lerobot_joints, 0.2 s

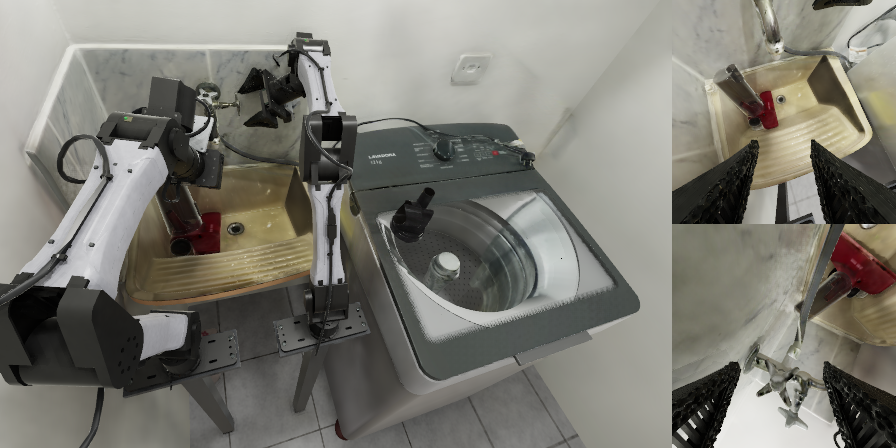R joints -6 129 138 -77 -53 81, 497 -55 441, 30 77 -56, -88 -1 -48, 88. L joints -17 64 69 -57 1 0, 277 59 429, 57 -19 -79, -31 -95 1, 56. Camera -255 15 904, 58 -30 -76, -29 -94 15
{"right_j1.pos": -5.9, "right_j2.pos": 129.4, "right_j3.pos": 138.3, "right_j4.pos": -77.4, "right_j5.pos": -52.7, "right_j6.pos": 80.7, "right_grip.pos": 93, "left_j1.pos": -17.3, "left_j2.pos": 63.9, "left_j3.pos": 68.6, "left_j4.pos": -57.4, "left_j5.pos": 0.9, "left_j6.pos": -0.1, "left_grip.pos": 59}

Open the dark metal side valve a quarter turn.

{"right_j1.pos": -4.5, "right_j2.pos": 127.3, "right_j3.pos": 134.1, "right_j4.pos": -72.8, "right_j5.pos": -56.3, "right_j6.pos": 82.9, "right_grip.pos": 94, "left_j1.pos": -17.3, "left_j2.pos": 63.9, "left_j3.pos": 68.6, "left_j4.pos": -57.4, "left_j5.pos": 0.9, "left_j6.pos": -0.1, "left_grip.pos": 60}
